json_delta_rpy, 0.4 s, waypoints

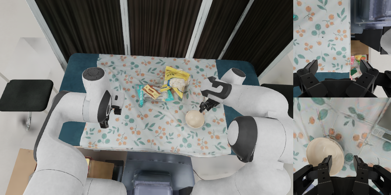R 485 -284 104, -12 21 -97, 38 -89 -24, 44. L 325 241 295, -4 1 -100, -100 4 4, 85. Camera -20 57 1113, 49 1 -87, 4 -100 1

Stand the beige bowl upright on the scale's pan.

{"right": {"position": {"x": -16.4, "y": -6.7, "z": -13.2}, "rotation": {"roll": 0.8, "pitch": -1.5, "yaw": -0.1}, "grip": 0.51}}
